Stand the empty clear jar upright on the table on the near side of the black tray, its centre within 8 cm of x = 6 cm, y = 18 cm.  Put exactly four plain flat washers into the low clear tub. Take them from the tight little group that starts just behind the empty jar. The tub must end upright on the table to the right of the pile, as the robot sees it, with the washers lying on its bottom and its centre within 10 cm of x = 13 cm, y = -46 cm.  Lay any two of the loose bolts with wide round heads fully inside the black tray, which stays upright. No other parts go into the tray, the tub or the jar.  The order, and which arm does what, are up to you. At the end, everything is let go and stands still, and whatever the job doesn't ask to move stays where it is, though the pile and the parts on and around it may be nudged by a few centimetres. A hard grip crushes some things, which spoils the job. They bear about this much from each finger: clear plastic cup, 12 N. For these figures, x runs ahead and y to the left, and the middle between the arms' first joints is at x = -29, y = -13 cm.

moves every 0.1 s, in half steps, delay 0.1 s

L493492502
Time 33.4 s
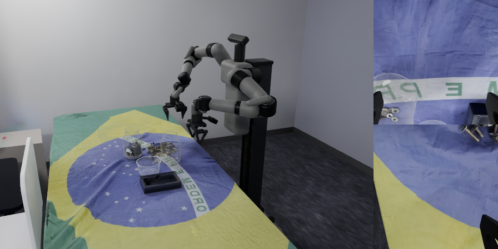C520 R480670747501600502406501467089e512581815 L511667659498600499537500407089e588610624

L485482501
L464458506e463474495
L449442507e446466495
L422424510497500503500
L409422515
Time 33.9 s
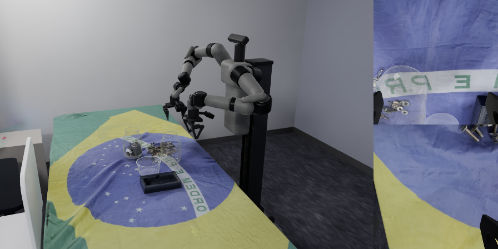C520 R480670747501600502406501467089e512581815 L505660662500600501535501407089e581607624

L403446526499502502500e403456515
L397462524
L413490523
L432510522499502502500e435498525
L464522512e460488517
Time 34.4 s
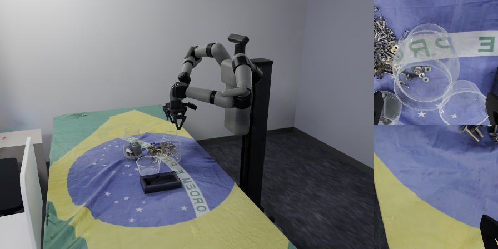C520 R480670747501600502406501467089e512581815 L484653668500600501535501406089e561602628

L475512504
L483496500
L492498499
L495498496
L495498496
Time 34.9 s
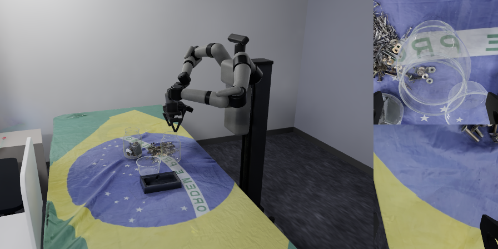C520 R480670747501600502406501467089e512581815 L481656670502600501535500406089e556601630

L495498496
L495498496
L496498499
L496498499
hold
hold
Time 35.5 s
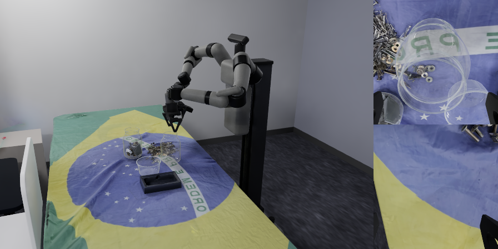C520 R480670747501600502406501467089e512581815 L480656669501600500535500406089e556601631

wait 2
L494512500
L485526499
L487540501
L493552506e488496508
L500546506e490482505
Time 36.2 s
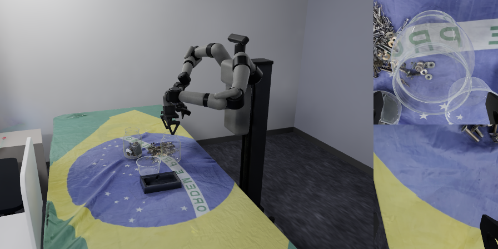C520 R480670747501600502406501467089e512581815 L477661669500600500535500406089e554603632

L501530498
L492506497
L497504501
hold
hold
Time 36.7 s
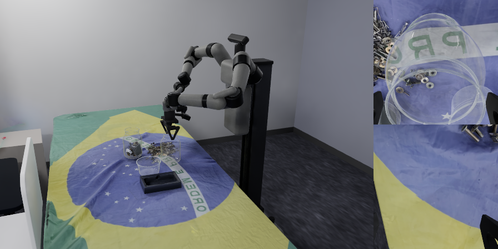C520 R480670747501600502406501467089e512581815 L477666669500600500534500406089e552602633

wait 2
L502502501500500500472
L502500501500500500472
L503500499500500500486
L501502498500500500491
L500502500500500500491
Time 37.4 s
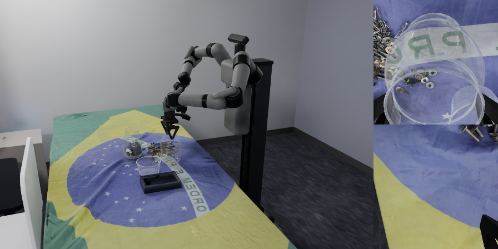C520 R480670747501600502406501467089e512581815 L477666669500600500534500406072e552601633

L500500500500500500491
L503490499
L501480498
L504466495
L506456489e505438493
L523452468e522422487
L532444448
L549462418
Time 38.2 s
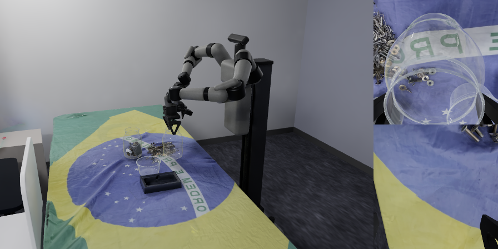C520 R480670747501600502406501467089e512581815 L480658667501600501534501406072e555592631

L567488412
L577502407
L578506403
L577502407
L577502407
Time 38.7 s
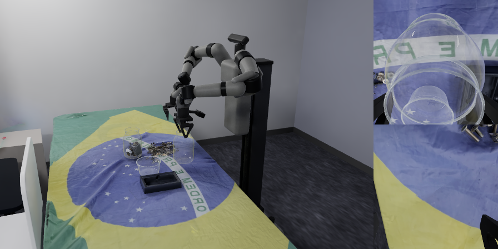C520 R480670747501600502406501467089e512581815 L496655645500600501534501406072e572583626

L570510419
L563518427
L545534453
L533546468
L521542489
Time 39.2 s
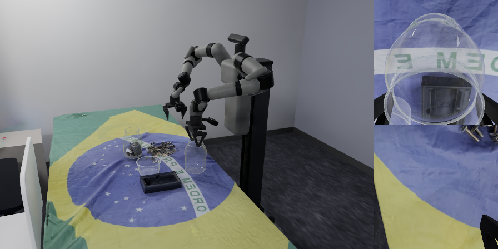C520 R480670747501600502406501467089e512581815 L510660627499600499535500406072e583580624

L511532500
L503520497
L499514497
L497508501
L497504501
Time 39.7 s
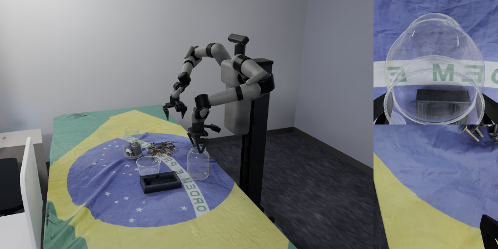C520 R480670747501600502406501467089e512581815 L512666626501600500534500406072e584583624

hold
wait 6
R496498511500498500500 L498502499500500500519
R491496524500496500500 L498502499500500500519
R477490556500492500500 L501488503500500500512
R467486577502488501500 L500470500
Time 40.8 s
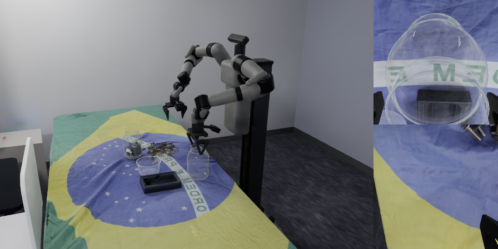C520 R480669749502600501407502463089e515578816 L512667627500600501534500406089e584583624

R458480597503488503500e560436522 L498444499
R460480598501486503500e558442517 L500424494
R458476597501486503500 L496438494498498499500
R459478594501484503500 L489460494500494500500
R462480597501484503500 L471492502503478503489
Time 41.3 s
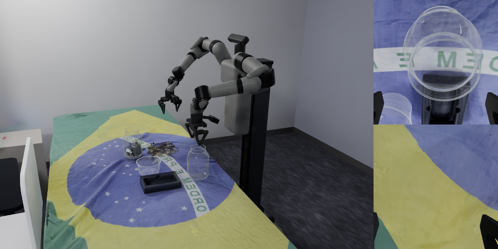C520 R471666771501600501414501450089e527567821 L510655627499600501537502407089e584578625

R464482598500486500500 L450510514504464506489
R464482598500486500500 L427526518505448508481
R467484596502484501500 L412534519507440509486
R467486595502484501500 L406540523509438510480
R466486592499484502500 L409546526512438509487
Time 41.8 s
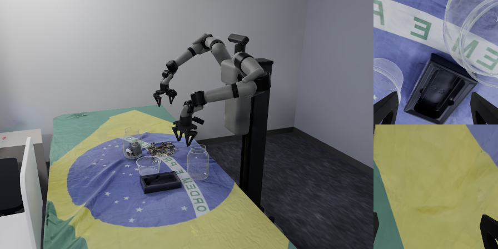C520 R462661795501600501423501437089e532563822 L492660630490599504573510432059e579583625

R470488581500488500500 L417546529512442509481
R478490571500490500500 L420542526510444508488
R486494544500490500500 L436538523509454505487e466558507
R489498524500494500500 L452536521509464505493e472554507
R495502502 L467540514506480502495
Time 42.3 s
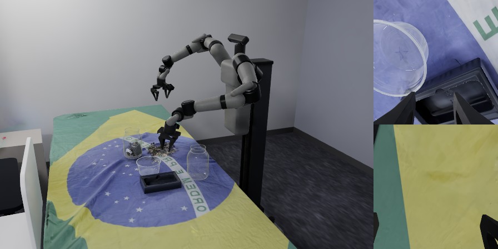C520 R455657813500600501429501430089e530563822 L472671634480598504595520477031e569596626

R496504499 L472542511502494501500
L481534506
L488522504
L491506501
L494500498
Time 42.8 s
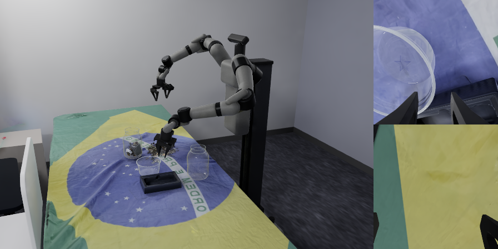C520 R455658813500600501430501429089e530564822 L468680636481598504597520483028e565603628

L494496498
L494496498
L496496500
L496494499
L498496499
L498496499
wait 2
L497508497
L494516493
L492528493
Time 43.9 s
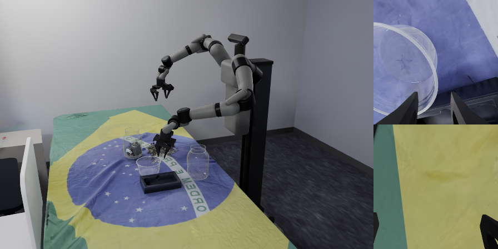C520 R455658813500600501430500429089e529564822 L467680635480598504596521483028e564604628

L492538499
L494540504
L493536506
L493528508
L495522507
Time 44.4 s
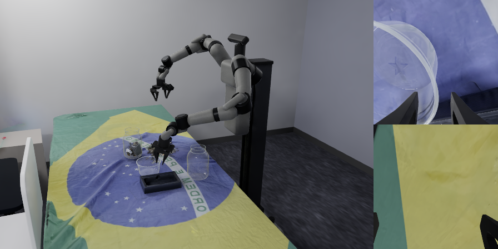C520 R455658813500600501430500429089e529564822 L465688634480598503596521484028e561609630

L498512506502500501486
L499504504500500500486
L499502502500500500494
hold
hold
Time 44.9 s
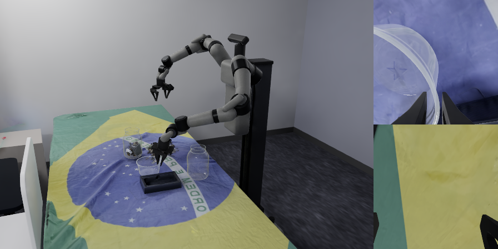C520 R455658813500600501430500429089e529564822 L465690634479598504596521484013e561610630

hold
L499502502500500500493
L502502501500500500493
hold
hold
hold
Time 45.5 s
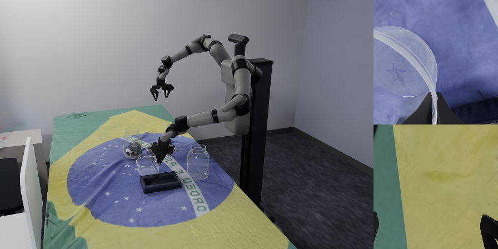C520 R455658813500600501430500429089e529564822 L465690635479598504596521483004e561610630

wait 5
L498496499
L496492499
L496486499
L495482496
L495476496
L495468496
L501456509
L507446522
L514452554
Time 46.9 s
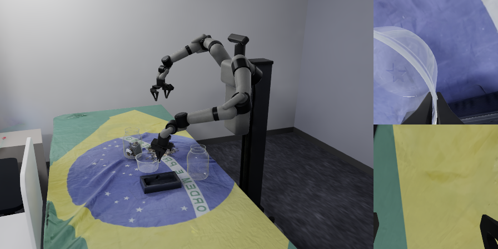C520 R455658813500600501430500429089e529564822 L464684637478597505596522483004e562608630

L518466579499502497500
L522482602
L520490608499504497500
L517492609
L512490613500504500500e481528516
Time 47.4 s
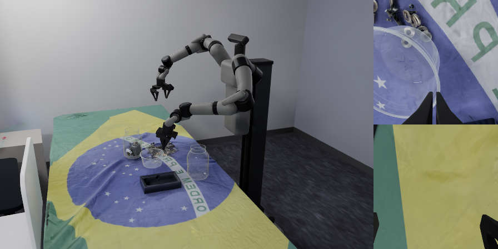C520 R455658813500600501430500429089e529564822 L469679660479598505596521482003e563606629

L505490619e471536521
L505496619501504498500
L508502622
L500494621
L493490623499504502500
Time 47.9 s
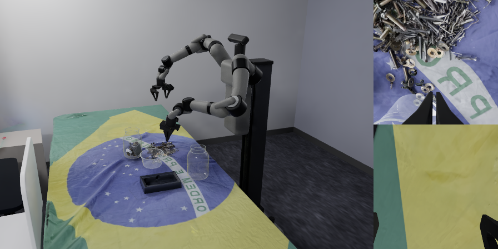C520 R455658813500600501430500429089e529564822 L472679689480598505596520479003e554614636

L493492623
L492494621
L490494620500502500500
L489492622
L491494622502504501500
